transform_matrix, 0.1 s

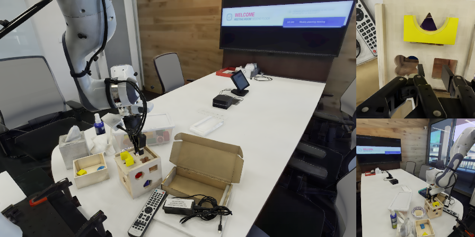R 494 59 151, -4 -14 -99, 25 96 -15, 30. Camera 75 -490 636, 69 56 -45, 62 -78 -2
matrix: -0.967 0.251 -0.036 0.494 0.253 0.957 -0.142 0.059 -0.001 -0.146 -0.989 0.151; gripper: 0.030

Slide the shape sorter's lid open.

matrix: -0.965 0.260 -0.035 0.501 0.262 0.956 -0.133 0.062 -0.001 -0.137 -0.991 0.129; gripper: 0.021
